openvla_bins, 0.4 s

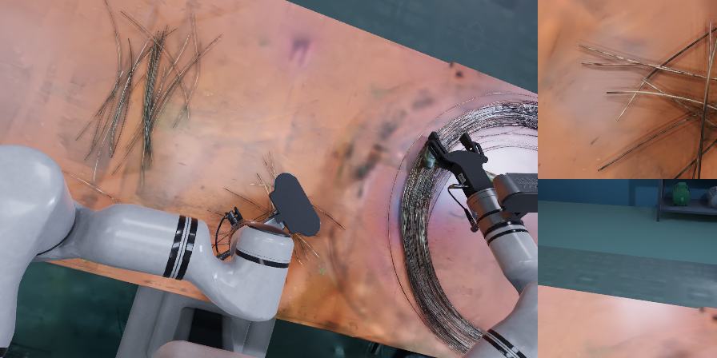R 361 -77 648, -7 -79 61, 99 2 14, 62. L -55 97 652, -14 3 99, 50 86 4, 1. Camera 709, 15 -3 -99

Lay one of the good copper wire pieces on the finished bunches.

128 128 128 128 128 128 255 98 100 123 131 128 103 0
